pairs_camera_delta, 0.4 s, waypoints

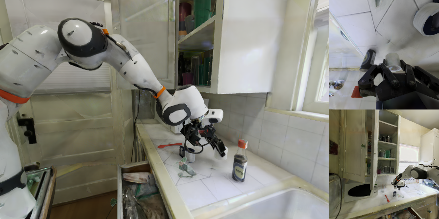R 250 193 618, 51 82 26, -18 -20 96, 56. Camera 390, 0 -98 -20

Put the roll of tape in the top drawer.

position x=-184 y=-30 z=-1 rotation rx=-3.4 ry=+0.2 rz=+2.7 grip=-40
